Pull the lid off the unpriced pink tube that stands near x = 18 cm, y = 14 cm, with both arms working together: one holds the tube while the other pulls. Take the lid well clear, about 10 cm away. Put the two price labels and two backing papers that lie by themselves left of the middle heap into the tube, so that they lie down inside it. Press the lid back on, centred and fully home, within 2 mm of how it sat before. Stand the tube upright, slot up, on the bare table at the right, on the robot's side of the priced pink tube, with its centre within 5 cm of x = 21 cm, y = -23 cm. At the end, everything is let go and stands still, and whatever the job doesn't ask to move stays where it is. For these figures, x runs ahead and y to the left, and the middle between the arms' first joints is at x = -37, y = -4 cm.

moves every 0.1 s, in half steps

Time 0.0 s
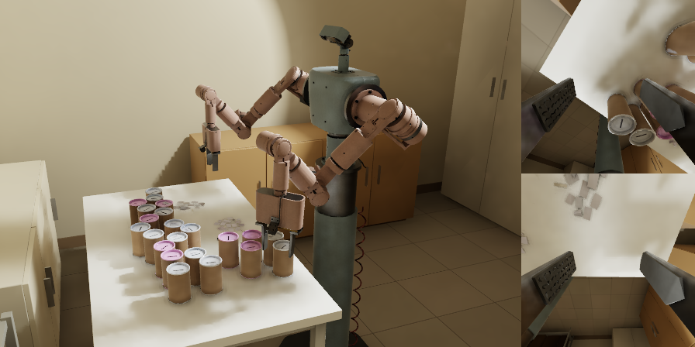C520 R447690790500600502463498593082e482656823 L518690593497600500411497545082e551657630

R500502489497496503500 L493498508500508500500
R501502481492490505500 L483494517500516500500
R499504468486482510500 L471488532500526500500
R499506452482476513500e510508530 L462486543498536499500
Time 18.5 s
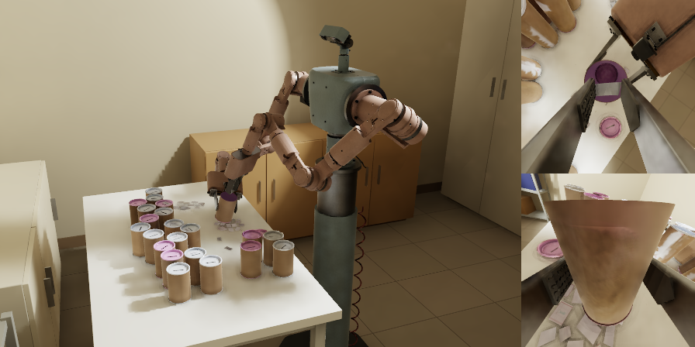C520 R469707710511537408405478480070e512676833 L474687711466591524557500582031e542648645

L491514512
L499506504
hold
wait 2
L494514498
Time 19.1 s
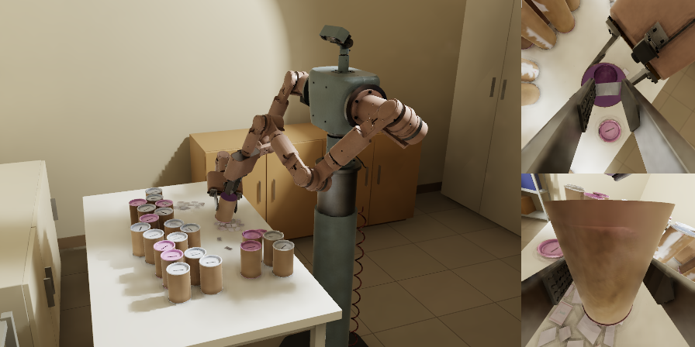C520 R469707710511537408405478480070e512676833 L473689712465590524557500582031e542648645

L489530494
L485550501
L482562508
L482566513
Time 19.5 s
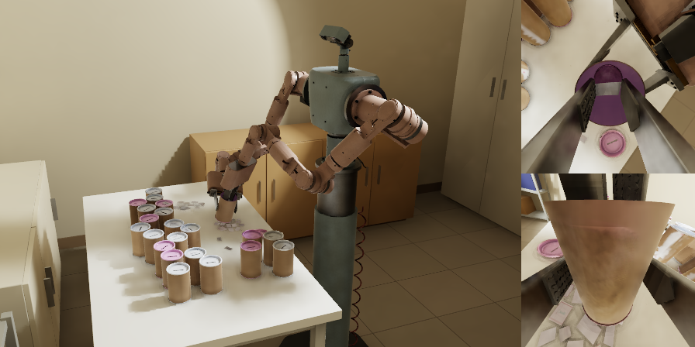C520 R469707710511537408405478480070e512676833 L470698712465590524556500583031e544651645

L482566513
L486552508
L490536509
L496518505498500499514
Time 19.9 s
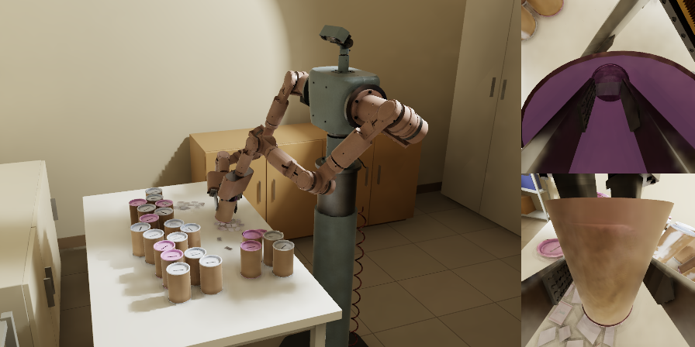C520 R469707710511537408405478480070e512676833 L467710714465591524556500583034e544652646

L500506500497502501506
L500500500
hold
hold
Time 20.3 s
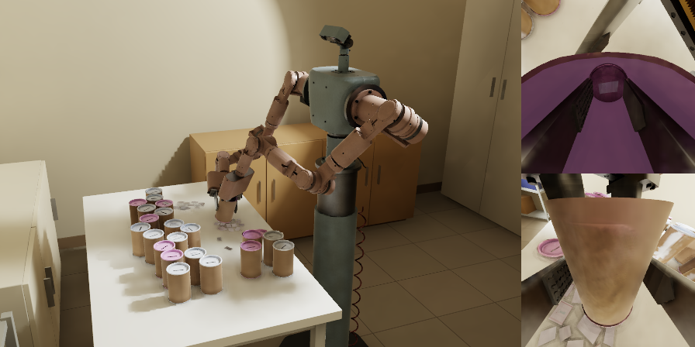C520 R469707710511537408405478480070e512676833 L467710715465591523557501582037e544651646

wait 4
L503484497
L509468493
L517438489
L523416485e496494500
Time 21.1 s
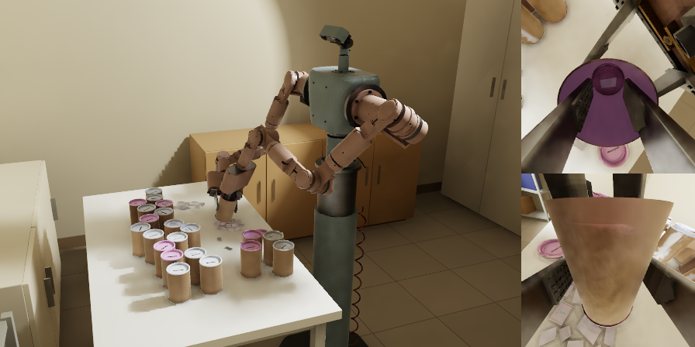C520 R469707710511537408405478480070e512676833 L470701713465591523557501582037e543650644

L517410472500508500500e492486488
L511416459501514498500
L491446445502536501500
L474486428500554500500
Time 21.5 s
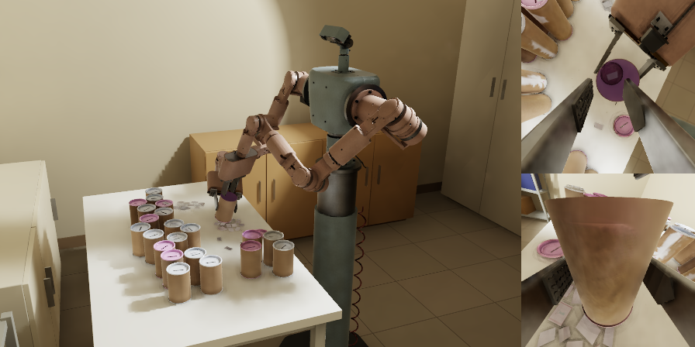C520 R469707710511537408405478480070e512676833 L470687704471591531574501567037e540645637

L468506422499554497500
L469512424499554497500
L473536434501546498500
L477558447501540498500
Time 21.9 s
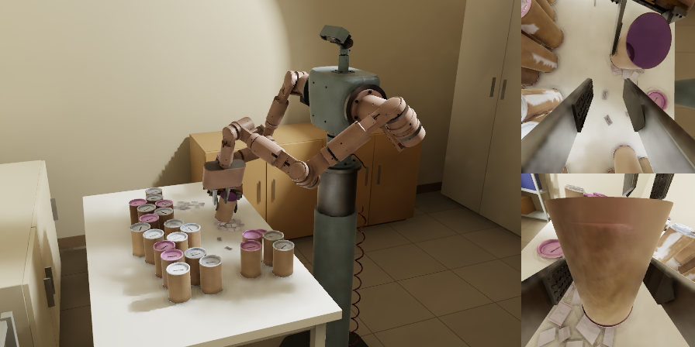C520 R469707710511537408405478480070e512676833 L464693690485591538595502532037e536637626

L487590467501528498500
L495612485501516496500e501504515
L502610494499512497500
L503598499499510497500
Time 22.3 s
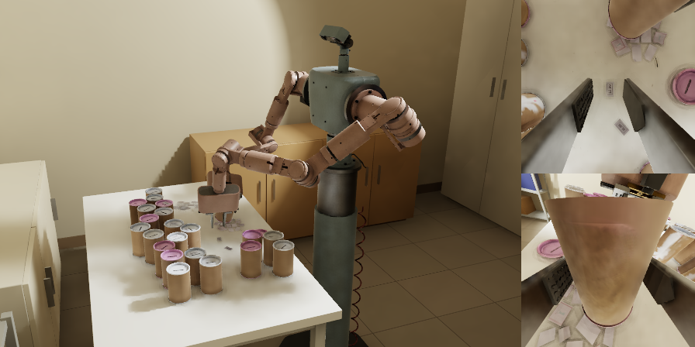C520 R469707710511537408405478480070e512676833 L463712685491591539598501519037e536636628

L504570501501508498500
L504546501501504498500
L501520503
L500504504
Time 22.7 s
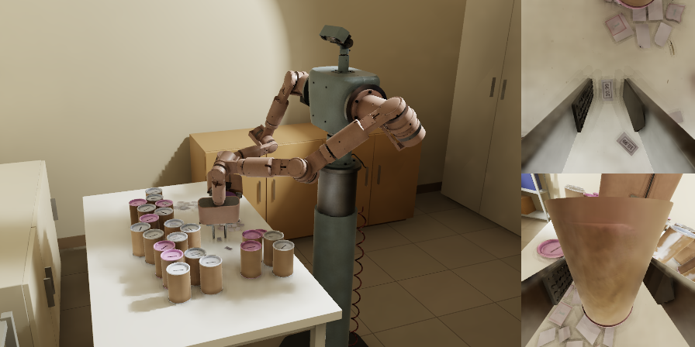C520 R469707710511537408405478480070e512676833 L464724686494592540599500514037e535636633

hold
hold
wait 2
L500502500500498500500
L499502502
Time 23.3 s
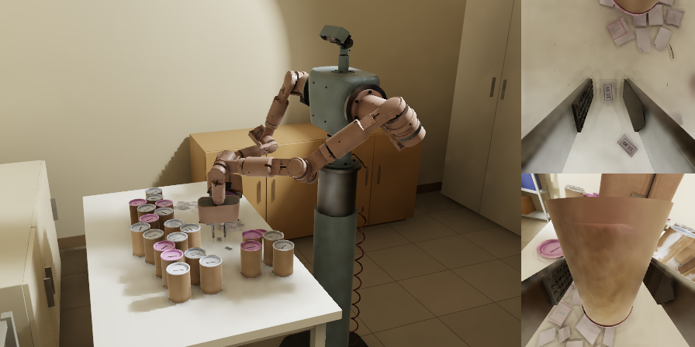C520 R469707710511537408405478480070e512676833 L463723687494591540599500515037e535636633

L499504502500496500500
L499504502
L500506500
L500506500500496500500
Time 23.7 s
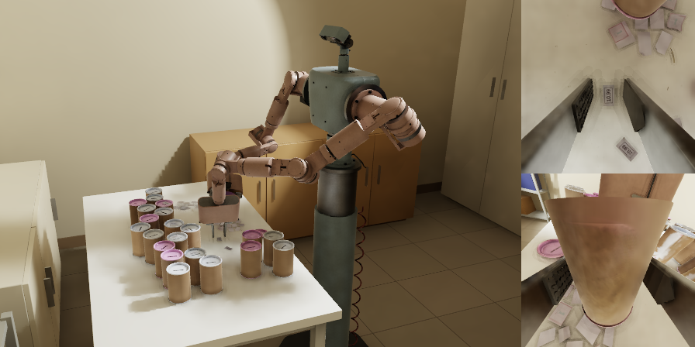C520 R469707710511537408405478480070e512676833 L463723688493591541599500517037e535636634

L499506502
L499506504498496499500
L500504500
L500504500e502502490
